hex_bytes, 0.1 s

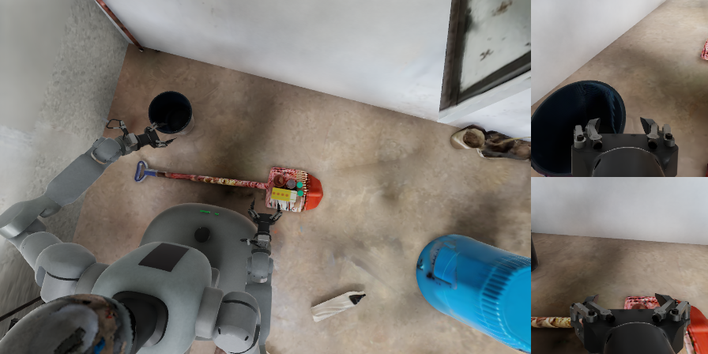R 4 1235 -10, 8 58 81, 100 0 -9, 97. L -425 1281 296, 59 70 41, 42 17 -89, 68. Camera 1484, 0 100 7, 100 0 0

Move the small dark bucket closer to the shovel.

8008008008008008000008088098A1800800800695
